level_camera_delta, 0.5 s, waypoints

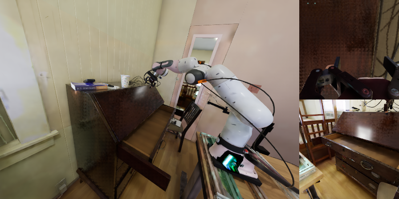R 1 183 1084, -43 88 21, -79 -48 38, 86. Camera 438, 5 32 95, 99 -16 0

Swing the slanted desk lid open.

R500513499500500500499
